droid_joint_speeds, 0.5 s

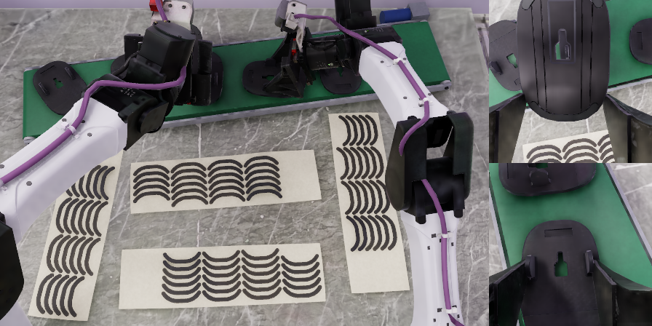R joints 11 149 127 -36 -60 -51, 542 -64 57, 11 90 -42, 99 -13 -3, 65. L joints -29 105 83 -20 -21 -16, 457 108 156, 78 -3 -62, -5 -100 -1, 79. Camera 2 -5 863, 39 -1 -92, 3 -100 2

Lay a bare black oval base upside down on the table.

[-0.04, -0.25, -0.12, 0.16, -0.04, 0.26, 0.43, 0.00, 0.00, 0.00, 0.00, 0.00, 0.00, 0.24]
